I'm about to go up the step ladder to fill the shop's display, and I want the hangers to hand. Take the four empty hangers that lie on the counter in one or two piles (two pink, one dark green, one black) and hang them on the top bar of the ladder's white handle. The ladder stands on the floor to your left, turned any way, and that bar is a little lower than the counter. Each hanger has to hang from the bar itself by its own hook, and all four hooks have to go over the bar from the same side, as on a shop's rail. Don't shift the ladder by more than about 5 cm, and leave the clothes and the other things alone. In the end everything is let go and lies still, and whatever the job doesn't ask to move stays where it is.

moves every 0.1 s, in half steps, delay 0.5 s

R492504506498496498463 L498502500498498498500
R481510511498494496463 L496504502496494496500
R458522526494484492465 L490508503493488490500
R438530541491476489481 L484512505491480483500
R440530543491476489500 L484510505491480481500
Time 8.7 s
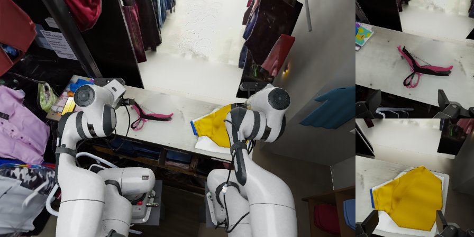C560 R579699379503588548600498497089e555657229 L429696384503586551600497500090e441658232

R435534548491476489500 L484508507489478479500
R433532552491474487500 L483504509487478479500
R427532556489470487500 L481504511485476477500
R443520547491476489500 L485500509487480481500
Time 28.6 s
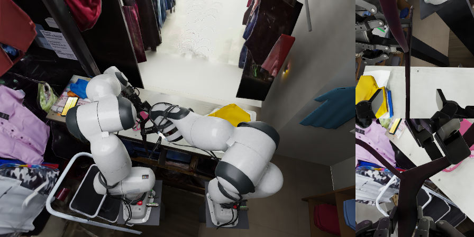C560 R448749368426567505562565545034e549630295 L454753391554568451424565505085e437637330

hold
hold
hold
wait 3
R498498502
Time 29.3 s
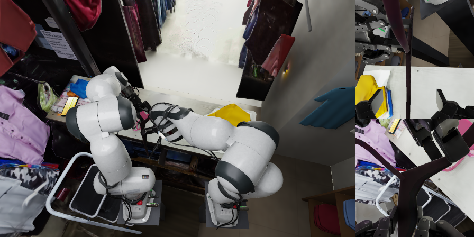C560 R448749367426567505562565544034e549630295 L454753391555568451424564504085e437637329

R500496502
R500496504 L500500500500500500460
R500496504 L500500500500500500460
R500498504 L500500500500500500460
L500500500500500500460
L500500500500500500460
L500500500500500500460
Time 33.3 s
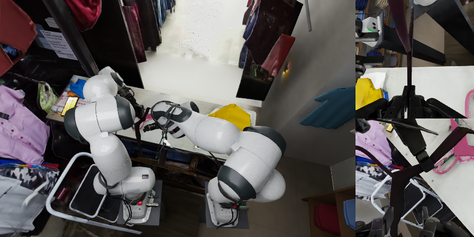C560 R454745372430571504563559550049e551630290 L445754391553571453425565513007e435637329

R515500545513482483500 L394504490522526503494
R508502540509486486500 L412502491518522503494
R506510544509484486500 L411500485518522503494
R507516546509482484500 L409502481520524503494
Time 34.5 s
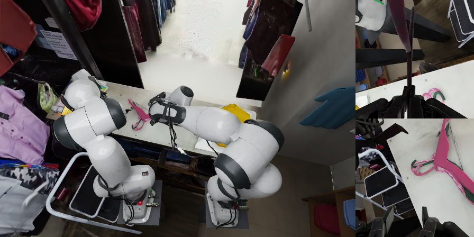C560 R463747385450586503559531575049e550630297 L408756387542583463433556548007e430636324

R509524551507478482500 L413508449518528505494
R508520542503484486500 L428506456514524505494
R510522545503482486500 L429506452516524505494
R513524547501480484500 L425508448516526507494
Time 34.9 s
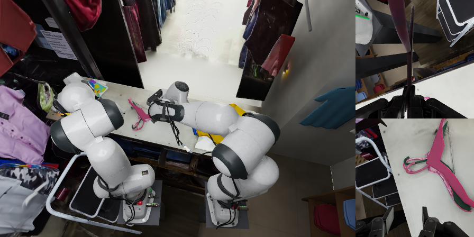C560 R464750391458591503553522582049e549631304 L397757382539586466437551559007e428635322

R517526551501478482500 L419508439518528507494
R514522543501482486500 L435506448514524505494
R514526543501482486500 L435504442514524505494
R516530543501478482500 L433506440514526507494
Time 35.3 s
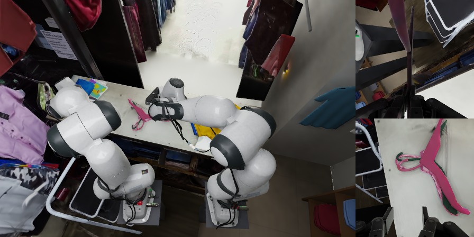C560 R465753396465594504546514588049e548633311 L386759376535589469443546568007e427634318

R517532547501476480500 L426508432516528507494
R512526539499482484500 L439506442512524507494
R510528541499482484500 L441506439512524507494
R514532543499478482500 L440506435512526509494
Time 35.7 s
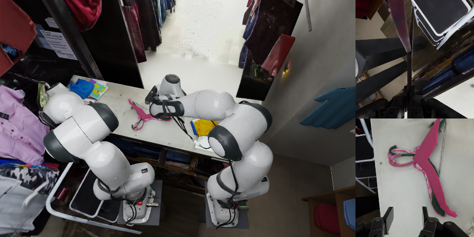C560 R467756403473596503538508592049e548635318 L377761369530591473450540577007e426633315

R515534547499476480500 L434508426514530509494
R512528539497480484500 L447506437512526507494
R512528537497480484500 L450506433512526507494
R514528537497478484500 L448506429512528509494
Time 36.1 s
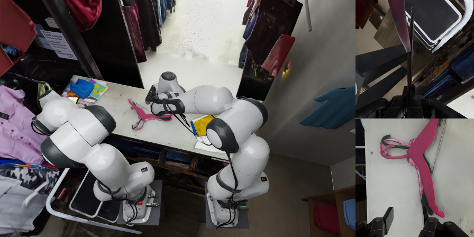C560 R470760408481598502528503596049e547638325 L368763361526594476457533584007e425633311

R516530539499476484500 L442508421514530509494
R512524533499480486500 L454504433512524507494
R511520527499484490500 L456504427510524509494
R509514521498486492500 L456506423510526509494
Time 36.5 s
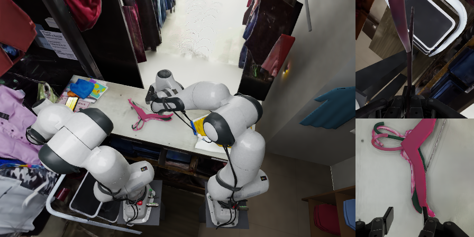C560 R472764414489599501519501598049e546642331 L360765352522595480465527590007e425632307

R511510517498486492500 L453508417511530511494
R511508513498488492500 L462506432510526509494
R509504511498490494500 L464506426510526509494
R508502506498492496500 L464506422509528511494
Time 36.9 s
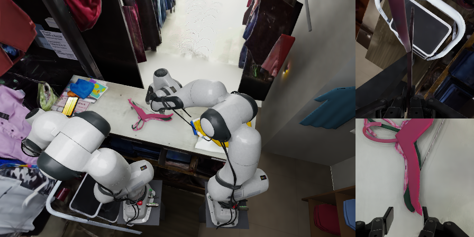C560 R473768418496600501512500599049e544645336 L353767342518597484474521594007e425631303

R510502507498492496500 L461508414509530511494
R510502505498492496500 L470504428507526510494
R510502505498492496500 L472504424507526510494
R508502504498494496500 L474506420509528511494
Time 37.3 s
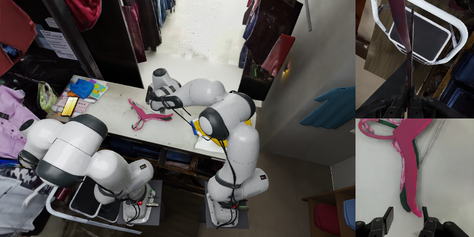C560 R474769420498600501509499600049e543647338 L348770332513598487483515597007e425631300

R504502504 L473508412509530511494
L476504425507524510494
L480506423507526510494
L480506421507528512494
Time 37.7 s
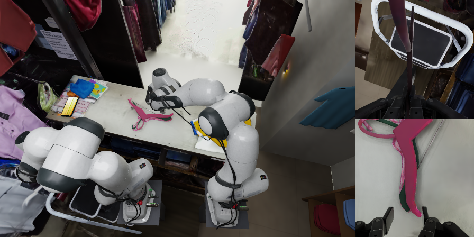C560 R474769420499600501507499600049e543647339 L343773321509599490493510599007e425631296

L481508415507530512494
L484506425505524510494
L488504431505522510494
L487504443506520508494
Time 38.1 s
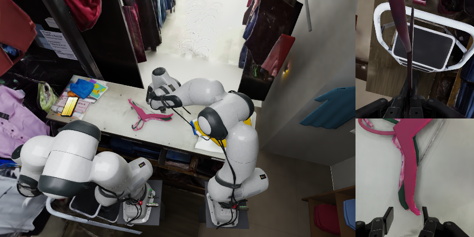C560 R475770421500600500505500600049e542648339 L341775309504600494503506600007e425631293

L487502451506520508494
L486502457506516508494
L486502463504514508494
L486500467502512506494
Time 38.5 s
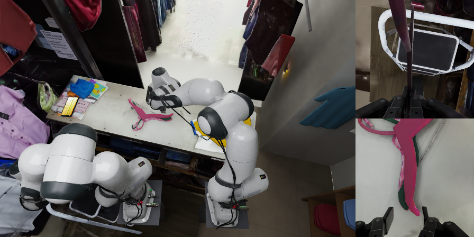C560 R475770421500600500505500600049e542648339 L339778298500600497513503599007e425631291

L487500475502510504494
L485500475502508504494
L485500473500508506494
L486502469500508506494
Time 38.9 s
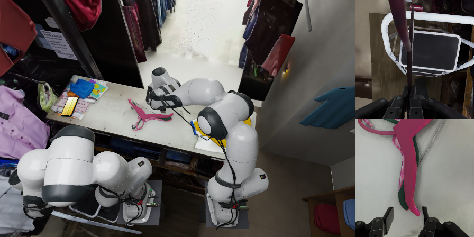C560 R475770421500600500505500600049e542648339 L339779291497600500521501598007e425631289

L486504467500510506494
L486502471498508504494
L485502475496506504494
L485500479496504504494
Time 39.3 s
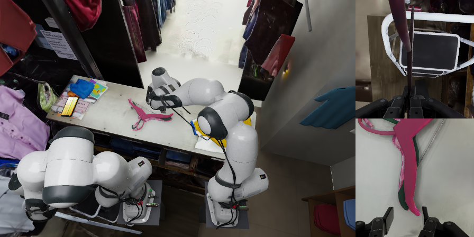C560 R475770421500600500505500600049e542648339 L339780289496600502523499597007e425631288

L485500481496506504494
L485500481496506502494
L485500481496506502494
L487500483
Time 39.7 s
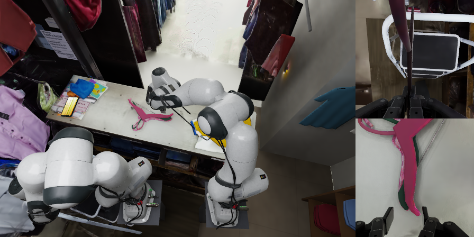C560 R475770421500600500505500600049e542648339 L339780287495600504525498597007e425631288

L487500487
L488498493
L490498499
L494498502
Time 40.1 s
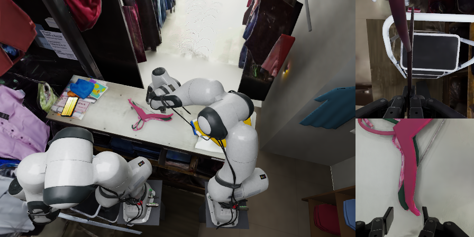C560 R475770421500600500505500600049e542648339 L339780287494600504526498596007e425631288

hold
hold
L504498500
L504498502
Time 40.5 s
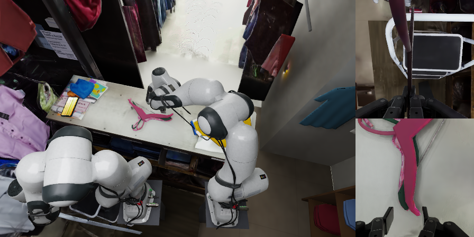C560 R475770421500600500505500600049e542648339 L338780285493600502528500596007e424631289

L504498502
L504498504
L504498504
L504498504
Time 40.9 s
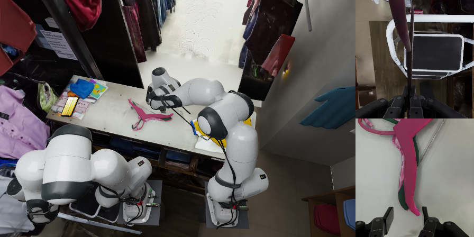C560 R475770421500600500505500600049e542648339 L337780285493600501528501596007e423631290

L504498504
L502498502
L502498502
hold
R500498498500500500489 L504500502500500498494
R500498498500500500489 L506504500498500494494
R500498498500500500490 L512512499495500482494
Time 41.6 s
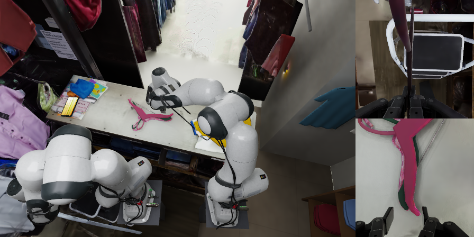C560 R475770421500600500505500600049e542648339 L337780284494600501528500596007e423631290

L516520495492500471494
L515538491488502465494
L511556485482504461494
L501582482480504465494
L491604477478504471494
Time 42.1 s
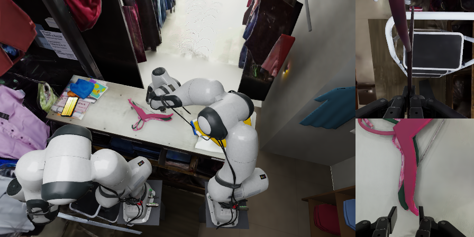C560 R475770421500600500505500600038e542648339 L338781285496600502528499596007e422631291

L487592475481504481494
L481598475485504489494
L477596479492502498494
L471594482496502504494
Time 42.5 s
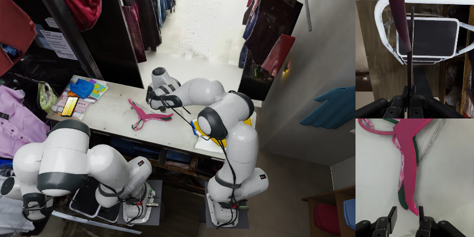C560 R475770421500600500505500600038e542648339 L343783287512599502527494596007e417633297

L469598482497502510494
L467604484497502516494
L469602484499502516494
L469606484499502520494
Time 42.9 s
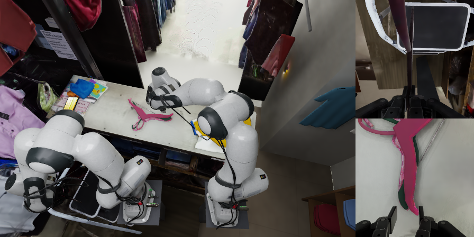C560 R475770421500600500505500600038e542648339 L342796287522597496528498596007e403641312

L467606484499500522494
L471598484499500520494
L469598484501500522494
L465600486503500526494
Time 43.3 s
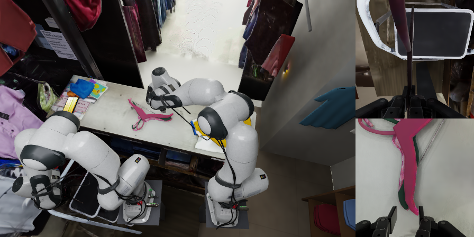C560 R475770421500600500505500600038e542648339 L338808288517598498529497596007e393649315

L473584486501500522494
L471586486501500522494
L467590490503498526494
L474572491501498520494
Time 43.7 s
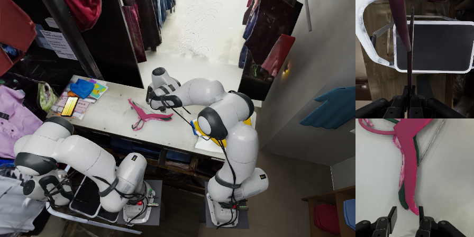C560 R475770421500600500505500600038e542648339 L333821289507600501529497596007e383657312

L474578495503498520494
L472584496505498522494
L466584504503498522494
L465586510505498520494
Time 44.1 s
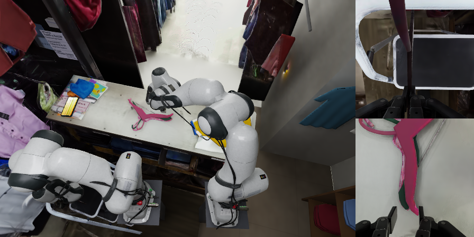C560 R475770421500600500505500600038e542648339 L328830290495600504530498595007e375664302

R500510500 L467578512501498514494
R500518500 L467566518500500508494
R500536500 L469552524
R500550502500502502500 L468540526
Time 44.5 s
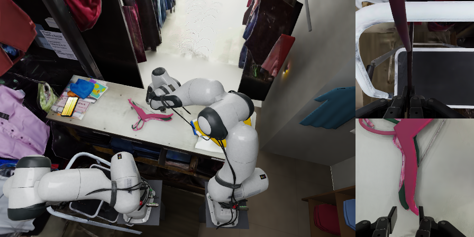C560 R475770421500600500505500600038e542648339 L320838290481598507530499595007e370676279

R498562506 L479538525496504500494
R497570510 L489544519496504498494
R495572514 L489546517
R495570516 L491548518
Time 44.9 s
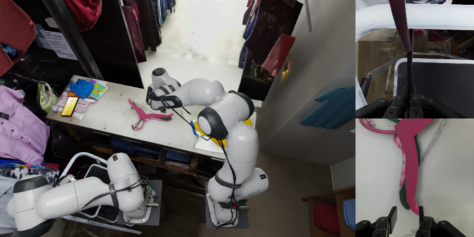C560 R475770420501600499504501600038e542648339 L314846290474596510528498596007e368689267

R493564518 L493550516
R493558518 L497552516
R491546518 L501546514
R491542516 L505546512
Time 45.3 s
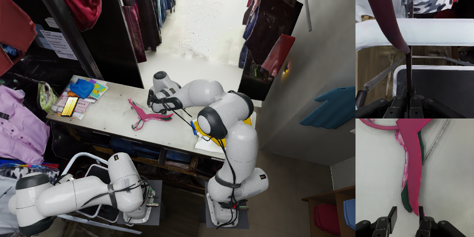C560 R476776418500600499505501600038e542649340 L309849292472596510529498596007e366693270

R491538516 L507544510
R491538518 L512542509e488532529
R491540516 L514544507
R491540516 L518544507
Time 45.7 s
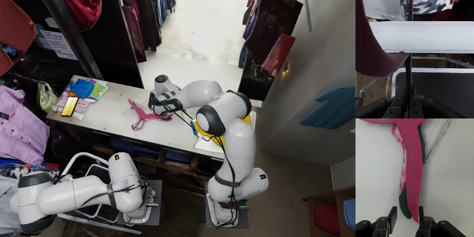C560 R476783418499600498505502600038e542651343 L307852293472596510530498596007e365696272

R491538516 L520542507
R491534516 L522540507
R491532518 L522538507
R491528518 L524536505
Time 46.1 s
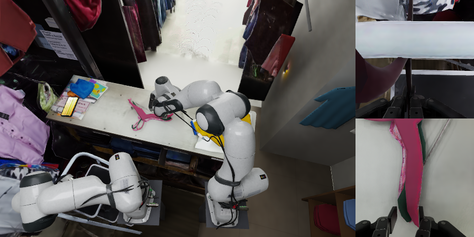C560 R476785418499600498505502600038e541653345 L305855293472595510529498596007e364698272

R491526518 L524532505
R489524517 L524530507
R489524517 L524530507
R489520515 L524530507
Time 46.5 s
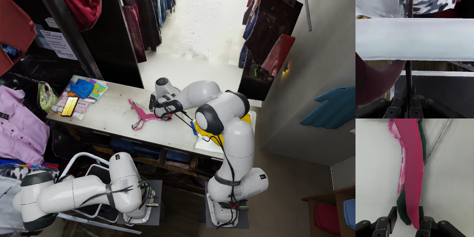C560 R476788418499600498505502600038e541654345 L305857293472595510529498596007e364700273

R491516512 L522526505
R494512508 L514518503
R498506504 L504508498
R500498504 L506506496
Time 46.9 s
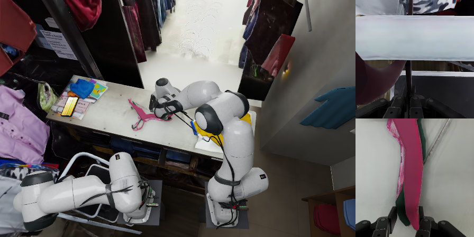C560 R476789418499600498505502600038e541654346 L305857293472595510529498596007e364700273

L508506496
R504498498 L508506496
R504498498 L508504498
R504498498 L508504498
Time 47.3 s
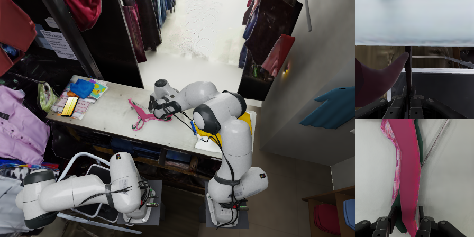C560 R475792420500600499505501600038e539656347 L307860294473596509529499596007e363702275

R504498498 L508504498
R504498498 L508504498
R504498498 L508504498
R504498498 L508504498
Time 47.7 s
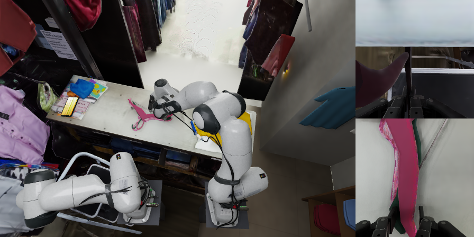C560 R474792421500600500505500600038e539657348 L307860294473596509530500595007e363703276

R504498498 L508504498
R502498498 L508504498
R502498498 L508504500
R502498498500502498461 L508504500500500498524
R502498498500502498462 L508504500500500498524
R502500496500502500464 L508504500500500498524
R502500494500502500476 L500498502500500500511
R500500494500502500476 L486486503
R500500494500500500476 L480478501
R500500494 L480480503
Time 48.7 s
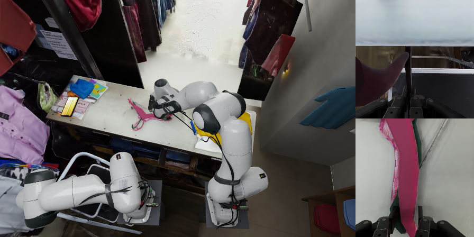C560 R475791421500600500505500600030e539657348 L307861294473596509530500596013e363703276

R500500494 L486482503
R500500494 L492486504
R500500494 L500492502
R500500494 L506498502
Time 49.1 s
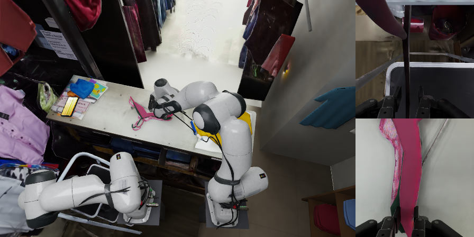C560 R475791421500600500506500600023e539657348 L310863294474596508529499596031e363704275

R500496494 L508500500
R500490494 L510502501
R500472494 L512488501
R500452494 L514474499
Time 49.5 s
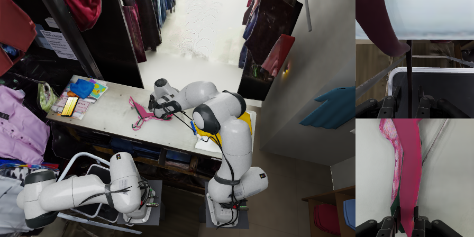C560 R475791421500600500506500600023e539657348 L307861294473596508529500596031e363703276

R500422494 L518448495
R500398492 L523424491
R499398490 L525404491
R497412488 L527392489
R499436488 L527402489
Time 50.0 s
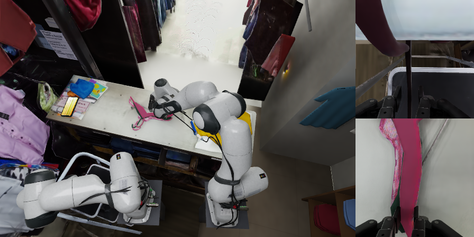C560 R475791421500600500506500600023e539656347 L308861294473596509530500596031e363702275

R499462488496500504490 L525402491
R499478488494500506490 L522402493
R497486488494500506490 L520398497
R495486488494498506490 L516418499504496498500
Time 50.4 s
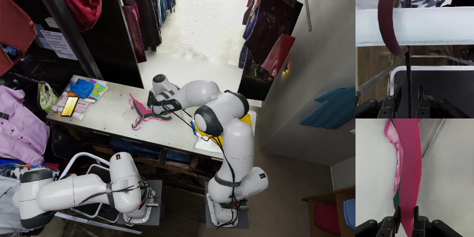C560 R475782422502600502506498600023e540653344 L309854294473596508531500595031e364696275

R495486490494498506490 L516416499504496498500
R493484490496498506490 L516420499504496496500e545414523
R494484494496498504490 L514424501504496496500e545418527
R498486496 L510428499
